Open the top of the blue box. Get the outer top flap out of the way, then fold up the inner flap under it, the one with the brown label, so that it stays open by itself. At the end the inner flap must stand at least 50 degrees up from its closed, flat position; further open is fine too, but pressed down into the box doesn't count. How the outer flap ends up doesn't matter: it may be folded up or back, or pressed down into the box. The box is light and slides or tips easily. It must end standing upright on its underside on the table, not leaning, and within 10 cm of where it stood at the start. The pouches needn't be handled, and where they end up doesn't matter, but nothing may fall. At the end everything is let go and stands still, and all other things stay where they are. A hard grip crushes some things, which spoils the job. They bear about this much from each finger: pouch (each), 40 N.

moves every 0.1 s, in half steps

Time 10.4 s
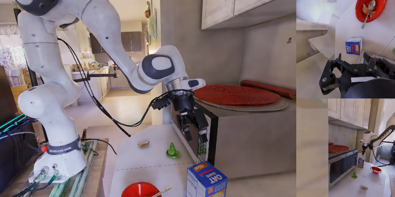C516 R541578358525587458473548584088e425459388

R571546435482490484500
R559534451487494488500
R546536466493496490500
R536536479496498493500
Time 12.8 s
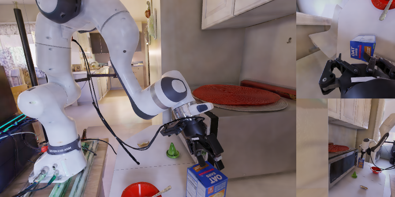C516 R550594348533582453473556579088e443466384

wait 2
R501506499
R504512496
R504516496
R504518496
R503516497
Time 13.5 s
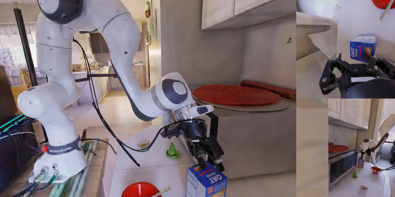C516 R550596348533582453473556579088e444466384

R503512497
R501512499
R501516499
R500518500
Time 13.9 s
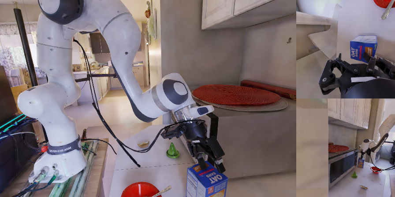C516 R551596348533582453473556579088e445467383

R499520499
R499520499
R499522499
R500522497
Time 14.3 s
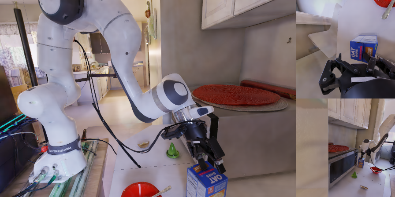C516 R551597347533582453474556578088e445467383

R500522497
R500520494
R503514491
R505508489
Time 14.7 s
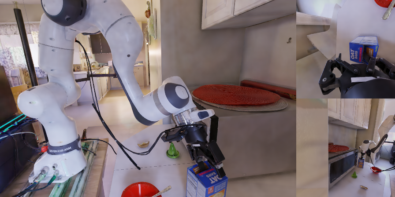C516 R551600347532582453473556579088e447468383

R508504486
R509502487
R508502486
R507494487
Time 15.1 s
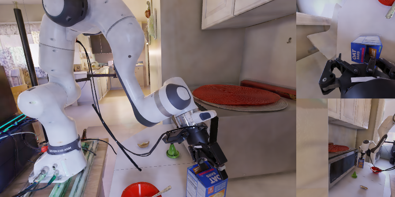C516 R552600345533582453474556579088e448469383

R505486489
R505476489
R504470487
R502464486
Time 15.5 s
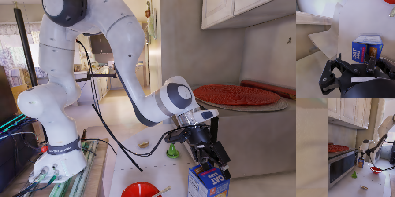C516 R553598344533581452474556578088e448469382

R499460483
R503456473
R506454464
R515462446
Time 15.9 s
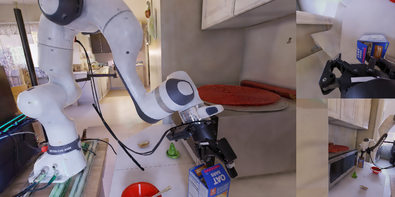C516 R555594340534581452474557578088e446468382

R522470430
R518482446
R522506441
R529526437
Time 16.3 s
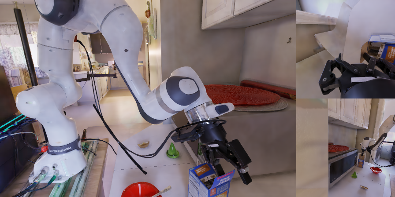C516 R558589330534581452475557578088e447469379

R531534441504498504500
R529532445
R528526452
R519496485516498509500
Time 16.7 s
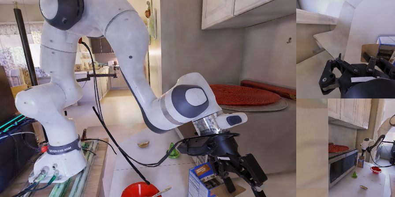C516 R561594321533582453474556579088e452472375

R510470512530496517500
R493460548539494523500
R473456573541492527500
R464466568530492523500
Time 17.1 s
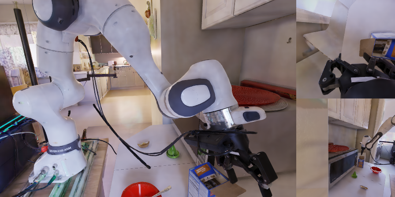C516 R563590326526591468469539587088e449472372

R454478578528492523500
R446492587529492525500
R441498590530494523500
R437504597535494524500
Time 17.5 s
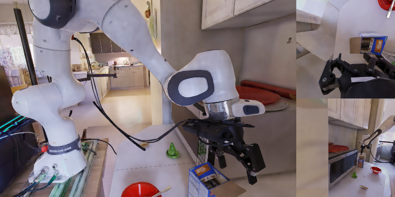C516 R560588335520596479465527590088e447470373

R433506601536492526500
R436506591533492523500
R441508587535492524500
R443510581533494523500
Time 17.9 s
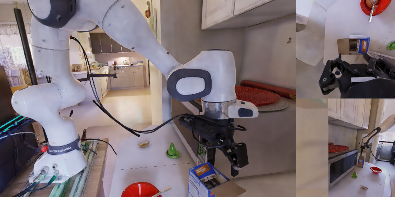C516 R554591347509600496461507592088e445469373

R450508574535494521500
R462512561532494519500
R473516549529494516500
R483518539526494513500
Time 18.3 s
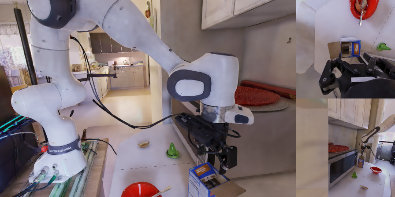C516 R549593353501600507461494592088e446469372

R488520536523494511500
R493518534522496509500
R493514534522496509500
R491512536522496509500
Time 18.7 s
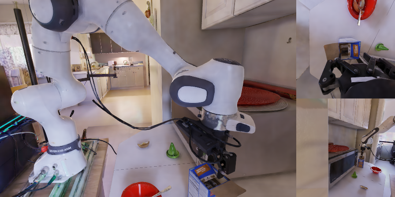C516 R548597354498599512461488591088e448471370

R491510536522494509500
R494504533519494506500
R494498530517494505500
R495492528514496505500
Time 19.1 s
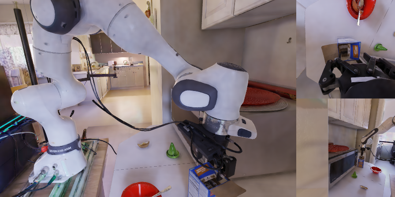C516 R548599355496599515461485591088e450473369

R495490528513496504500
R495490528513496504500
R492490529513496504500
R495492523511496502500
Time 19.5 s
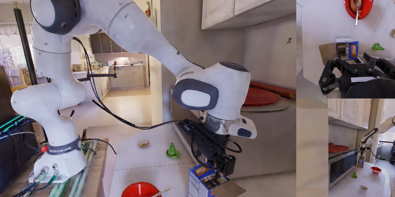C516 R548599357495598518460482590088e450473369

R496494513507498501500
R497498506
hold
hold
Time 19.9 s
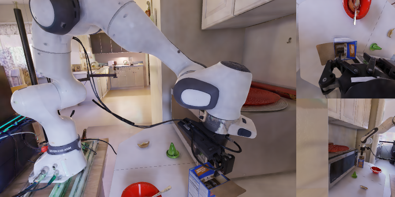C516 R547598359494598521460478589088e450473368

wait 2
R499512507
R499522513
R498534511
R499542507
R501548501
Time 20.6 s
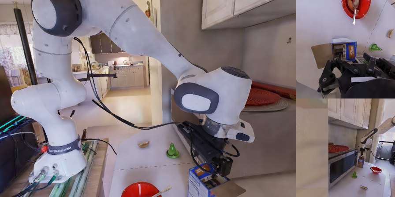C516 R546601360492597522459477588088e451474367

R503550500496504496500
R504546498496502496500
R501542499493502496500
R497536503493502496500
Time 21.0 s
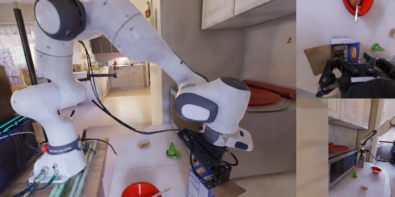C516 R547608361493597524460475588088e454477366

R495532509493502496500
R493526510491502497500
R493520510491502497500
R495512506497502500500
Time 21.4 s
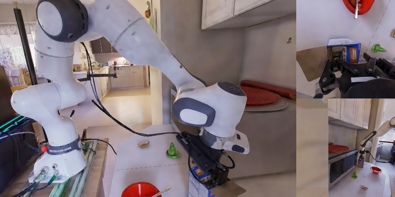C516 R546611363493597524460475588088e454478365

R496506502501502501500
R493500507509502505500
R491496516514502508500
R493490513514500505500
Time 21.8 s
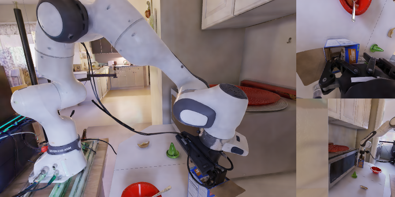C516 R545611365490595528461470587088e455478365

R497488509511500505500
R497482509516498507500
R497476509520498508500
R499470510527498512500
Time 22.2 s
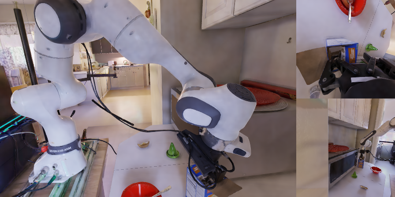C516 R544607366487592537462461584088e455479363

R500466506533500514500
R503466506537500516500
R504468504539500514500
R506470505537498516500
